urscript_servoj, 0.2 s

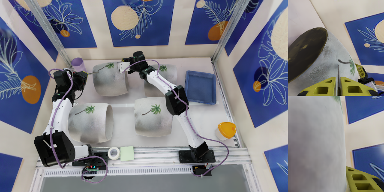R joints 33 144 128 -5 -17 -68, 569 120 195, 59 73 -33, 55 -6 84, 12. L joints 11 76 59 -10 24 -59, 417 315 267, 87 -24 -42, 31 -40 86, 4. Camera -153 -22 988, 50 1 -86, -2 -100 -2
servoj([0.5744, 2.5131, 2.2417, -0.0813, -0.2975, -1.1885]) # right
rq_move(223) # right
servoj([0.1958, 1.3281, 1.0226, -0.1694, 0.4202, -1.0384]) # left
rq_move(245) # left

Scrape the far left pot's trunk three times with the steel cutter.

rq_move(230) # right
servoj([0.1875, 1.3564, 1.0413, -0.1424, 0.4224, -1.0391]) # left
rq_move(255) # left
